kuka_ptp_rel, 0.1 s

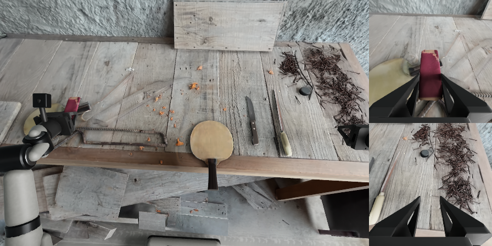R joints -30 56 2 -74 35 49 -33, 615 -536 81, 71 5 -71, 6 -100 0, 42. L joints -13 29 20 -105 23 60 -15, 645 413 67, 83 2 -55, 3 -100 0, 44. Torso joints 629. Base. Camera 319 -31 624, 48 4 -88, 5 -100 -2

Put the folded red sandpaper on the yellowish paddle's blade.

R: GRIP(42.4)
L: PTP_REL {A1 -0.19, A2 -0.01, A3 1.10, A4 1.61, A5 -0.33, A6 -0.01, A7 0.38}
L: GRIP(30.6)
